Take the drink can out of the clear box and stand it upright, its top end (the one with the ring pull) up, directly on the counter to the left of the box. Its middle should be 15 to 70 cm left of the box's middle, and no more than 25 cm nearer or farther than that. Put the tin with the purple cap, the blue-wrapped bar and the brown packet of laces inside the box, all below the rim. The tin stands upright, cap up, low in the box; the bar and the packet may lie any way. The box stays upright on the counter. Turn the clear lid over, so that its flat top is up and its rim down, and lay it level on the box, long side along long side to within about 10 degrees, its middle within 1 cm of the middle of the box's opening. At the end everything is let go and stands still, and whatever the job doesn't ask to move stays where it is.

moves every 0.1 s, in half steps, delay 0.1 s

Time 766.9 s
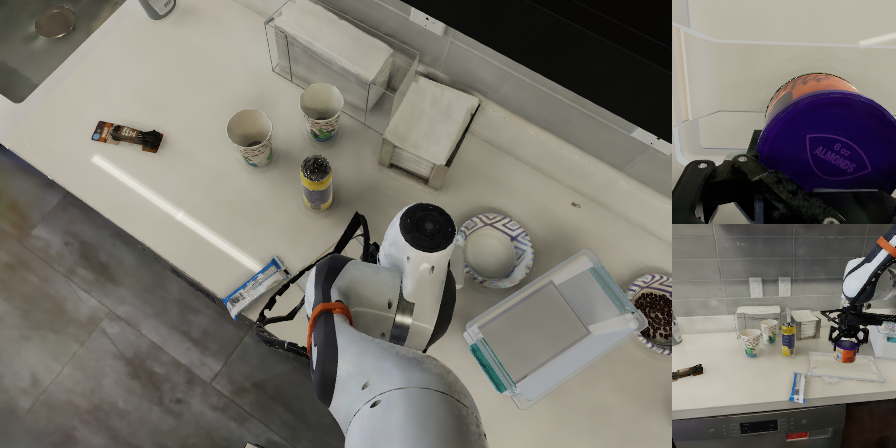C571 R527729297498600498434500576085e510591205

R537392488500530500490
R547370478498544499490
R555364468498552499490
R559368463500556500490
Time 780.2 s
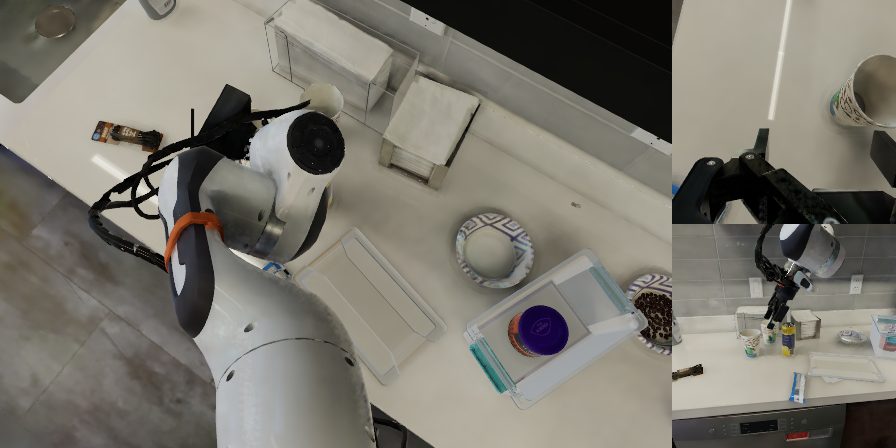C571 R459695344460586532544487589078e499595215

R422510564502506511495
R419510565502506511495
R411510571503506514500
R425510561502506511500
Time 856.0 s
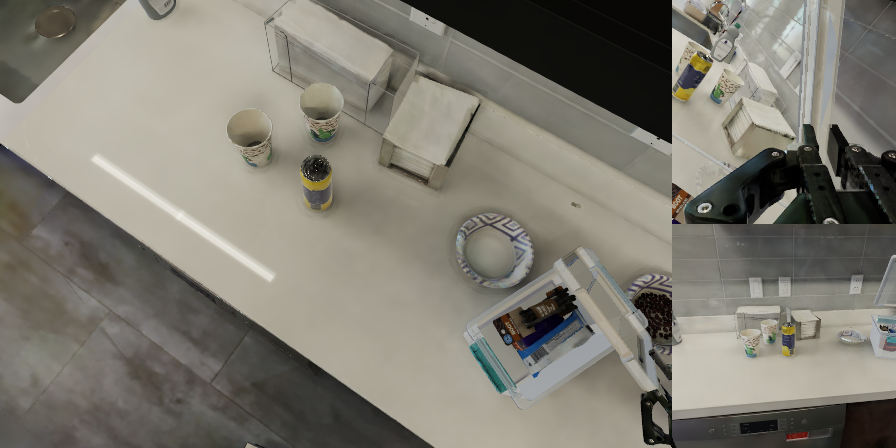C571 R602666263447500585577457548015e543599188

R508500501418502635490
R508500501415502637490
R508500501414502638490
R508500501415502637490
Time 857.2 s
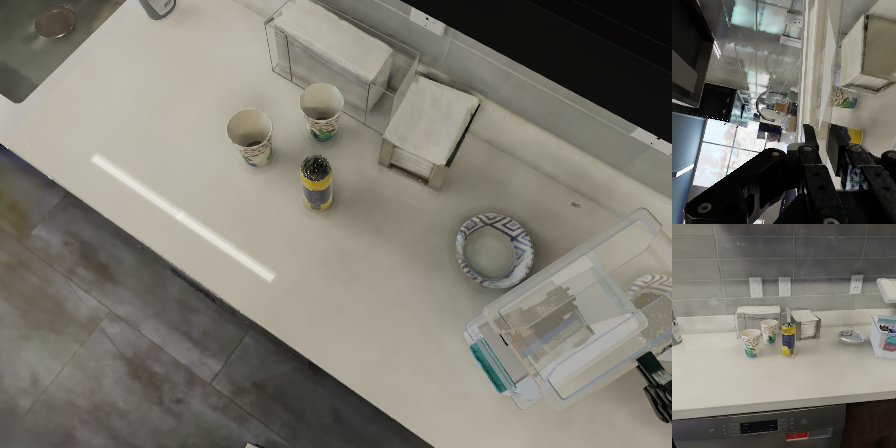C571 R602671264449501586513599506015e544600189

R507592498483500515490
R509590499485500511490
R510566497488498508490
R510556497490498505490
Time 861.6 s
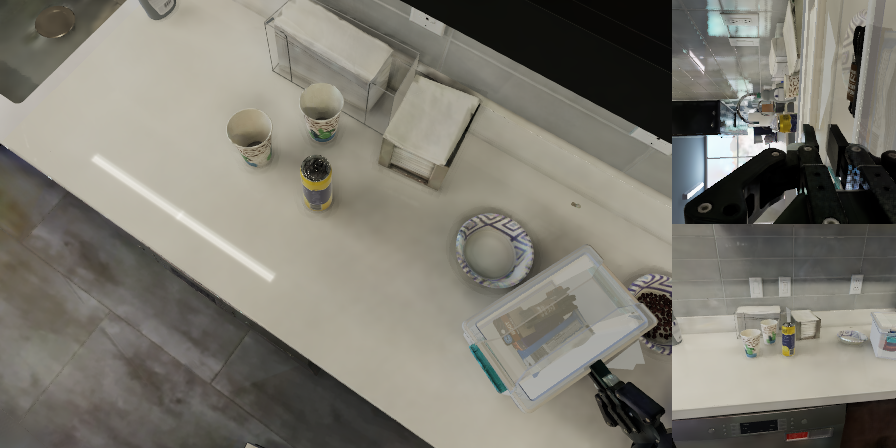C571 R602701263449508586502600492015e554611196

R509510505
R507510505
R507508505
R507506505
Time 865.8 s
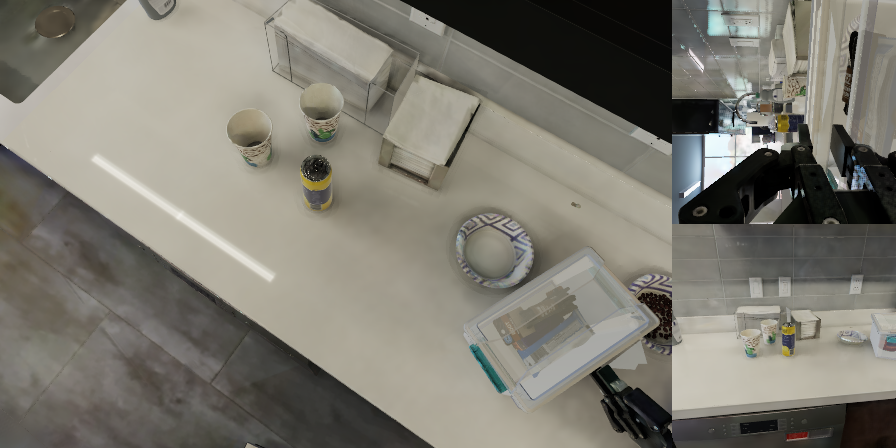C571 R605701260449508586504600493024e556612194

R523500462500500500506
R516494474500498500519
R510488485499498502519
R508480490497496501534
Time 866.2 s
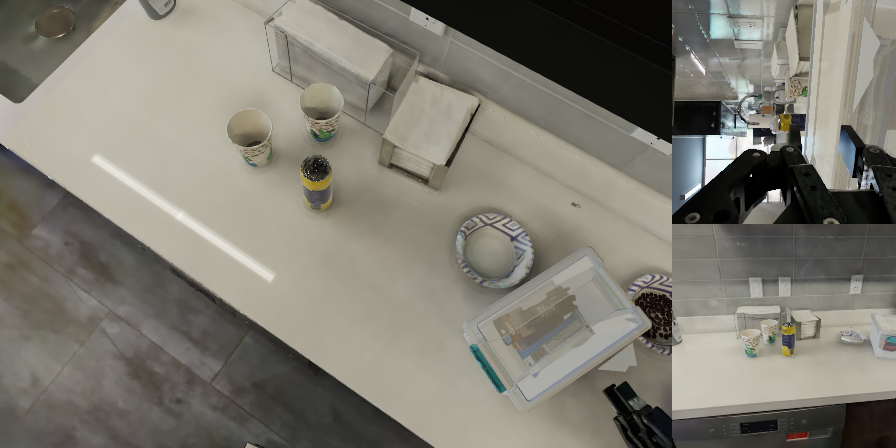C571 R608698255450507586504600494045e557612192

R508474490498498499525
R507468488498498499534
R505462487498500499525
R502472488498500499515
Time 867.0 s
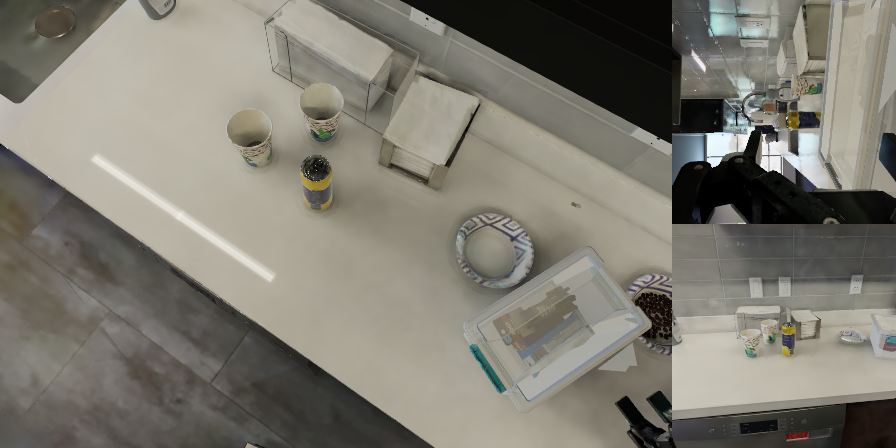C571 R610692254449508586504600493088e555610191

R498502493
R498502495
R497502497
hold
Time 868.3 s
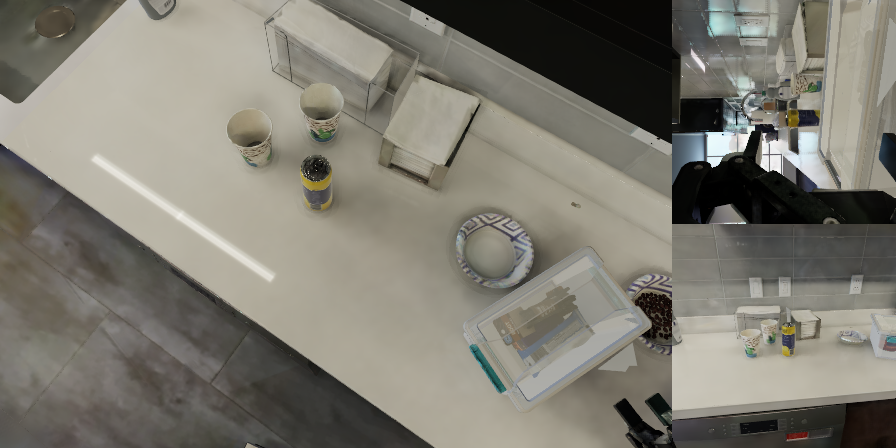C571 R609692253449508585503600492088e555609191

hold
hold
hold
hold
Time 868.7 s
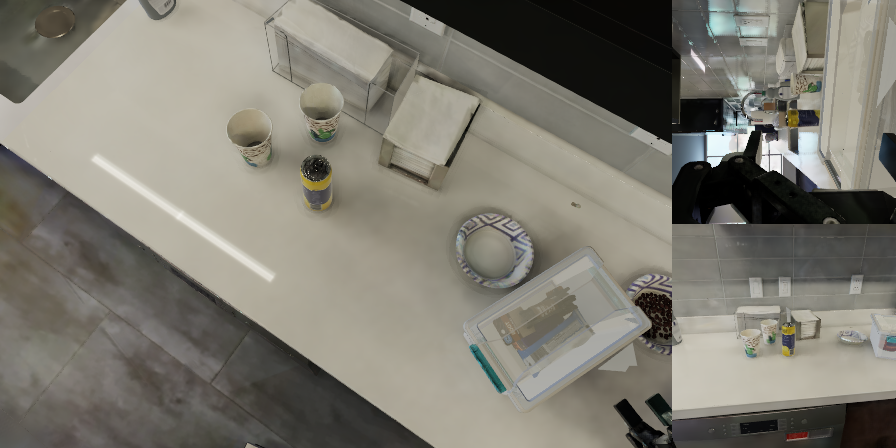C571 R609692253449508585503600492088e555609191

hold
hold
hold
hold
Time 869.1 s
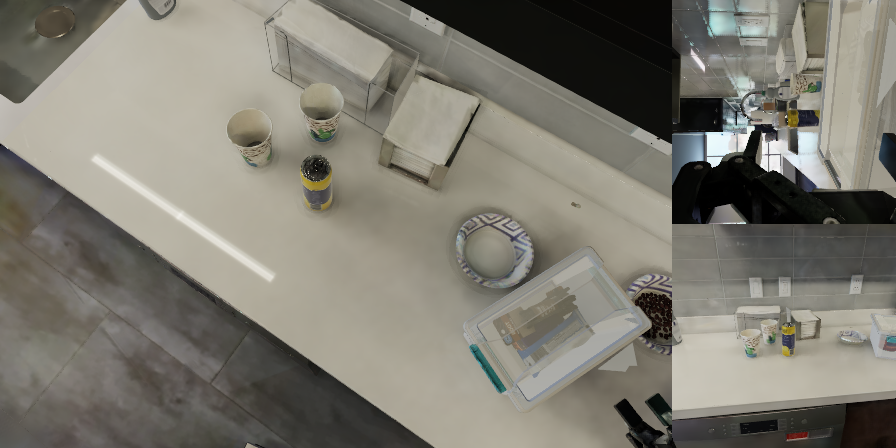C571 R609692253449508585504600493088e555609191

hold
hold
hold
hold
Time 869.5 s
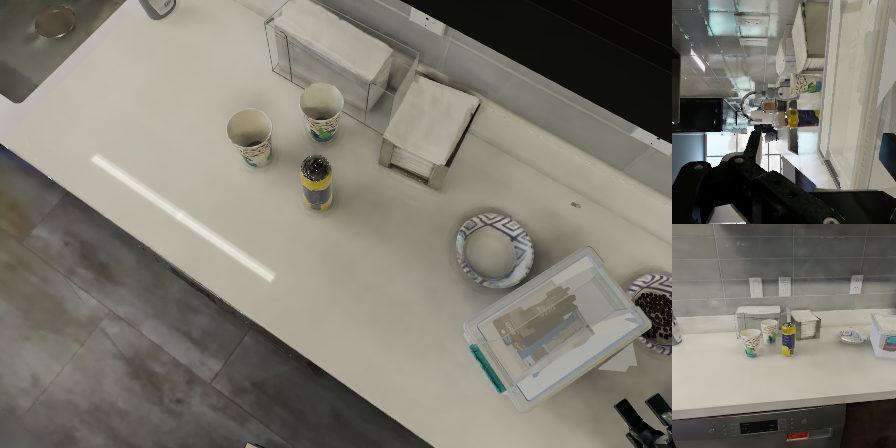C571 R609692253449508585504600493088e555609191

done
